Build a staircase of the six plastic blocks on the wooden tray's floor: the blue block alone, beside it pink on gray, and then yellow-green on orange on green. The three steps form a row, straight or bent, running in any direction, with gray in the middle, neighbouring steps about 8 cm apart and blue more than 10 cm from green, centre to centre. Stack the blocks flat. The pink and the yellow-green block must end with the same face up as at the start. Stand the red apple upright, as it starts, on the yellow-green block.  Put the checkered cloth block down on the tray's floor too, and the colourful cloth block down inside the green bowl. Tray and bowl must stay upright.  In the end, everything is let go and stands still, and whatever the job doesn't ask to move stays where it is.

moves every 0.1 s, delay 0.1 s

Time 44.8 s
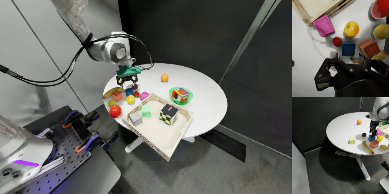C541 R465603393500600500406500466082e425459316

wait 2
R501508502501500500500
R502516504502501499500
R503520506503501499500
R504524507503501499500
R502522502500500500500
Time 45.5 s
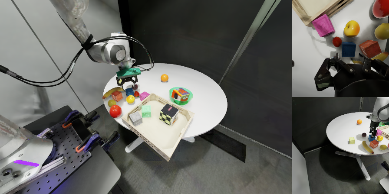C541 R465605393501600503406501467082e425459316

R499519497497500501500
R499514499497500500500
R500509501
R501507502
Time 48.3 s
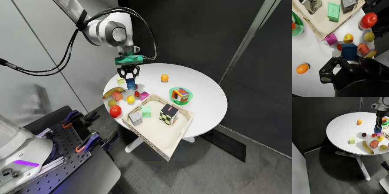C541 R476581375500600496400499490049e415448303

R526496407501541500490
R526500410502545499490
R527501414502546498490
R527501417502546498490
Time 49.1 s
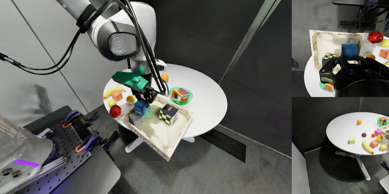C541 R498584323498600496426502567049e415445291

R515524467505517498490
R507526484504510498490
R503525495504506499490
R500516501503504499490
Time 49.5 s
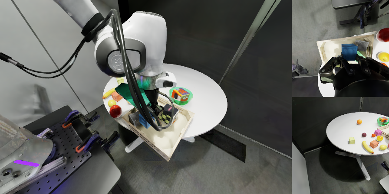C541 R502591316499600497433502575049e419446290

R499507502503503499490
R500501502503502498490
R501498502503501498490
R500497502503501498490
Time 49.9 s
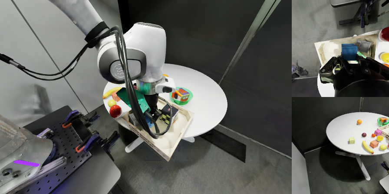C541 R502593316499600498434501575049e421448290

R499498502503501499490
R498498501
R497498500
R497498499
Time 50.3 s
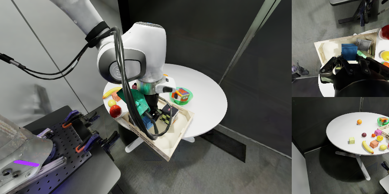C541 R502593317500600499436500577049e421448290

R497498499
R498498500
R498497500
R499497500
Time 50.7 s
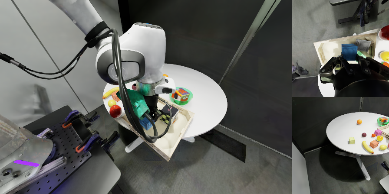C541 R502593317500600500435500576049e421447290

hold
hold
hold
hold
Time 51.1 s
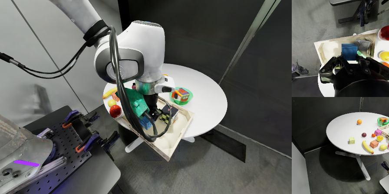C541 R501592317501600500435500576049e421448290

hold
R502508501500500499490
R505515501501500498490
R507524502501500497490
R509532502501500497490
R508537502
R507539501
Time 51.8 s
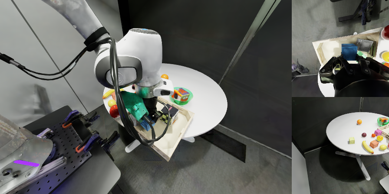C541 R502599317503600502435501576049e424450291

R506534500
R507528500
R503521498498500501490
R500515496498500503490
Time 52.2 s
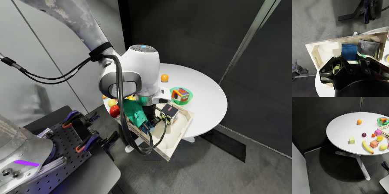C541 R501605317502600502435500576049e428452292

R501511497498500503490
R503508498498500502490
R504507498
R504506498
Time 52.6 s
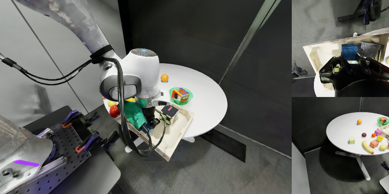C541 R500607317501600502435500576049e430453292

R504506498
R504506498
R504506499498500502520
R503505500498500501520
R502503501499500500520
R500501501499500500512
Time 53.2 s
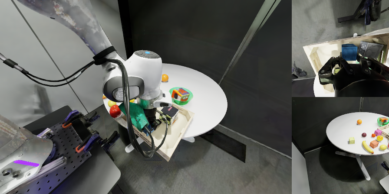C541 R501608316500600500435500576067e431454293

hold
hold
hold
hold
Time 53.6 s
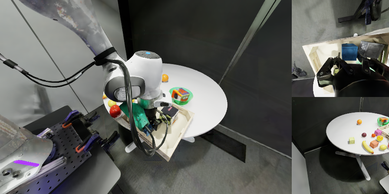C541 R501608317500600500435500576068e431455293

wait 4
R497491499
R495484499500500502500
R494473499
R494464501499501502500
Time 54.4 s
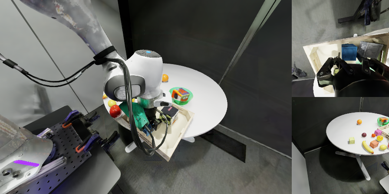C541 R501605316498600499435500576068e428452292

R494457514500507501500
R493453527500513500500
R491464548500526500514
R490477563500537499514
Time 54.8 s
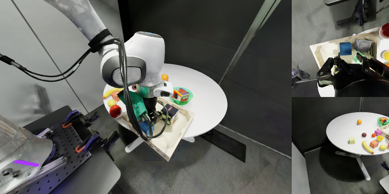C541 R499593324498600498449501586076e422449294

R490490568500546500511
R491499567500550500500
R495504562500553500500
R498507559501554500500
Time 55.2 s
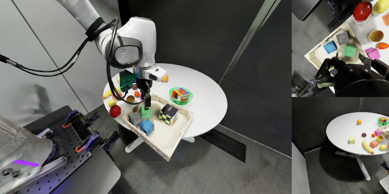C541 R496590342499600498490502600082e419448299

R499509560501554501500
R500510562501554501500
R501513567501551500500
R502517570501549500500
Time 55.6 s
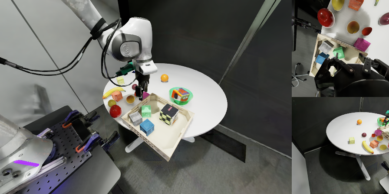C541 R494591360500600498544501590082e420452307

R503527559501537500500
R505536546501526500500
R507537527501515501500
R509534515502509501500
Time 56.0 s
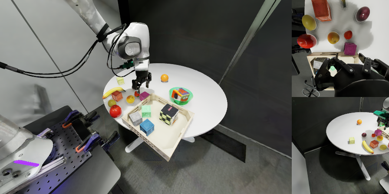C541 R493597375500600498569502572082e422457316

R510523509502505500500
R508514507503503500500
R506508507503502500500
R504506507503501500500
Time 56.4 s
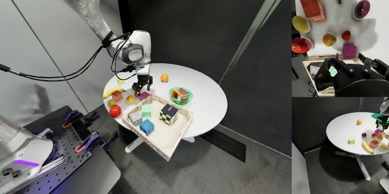C541 R494601375500600497572502570082e424461319

R503506506503501500500
R502506506503501500500
R501506505
R501505503
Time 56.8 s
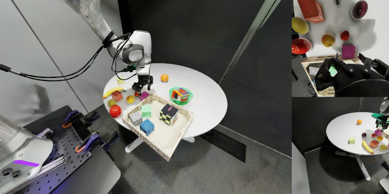C541 R495602376500600499573501568082e425461320

R500503502
hold
hold
hold
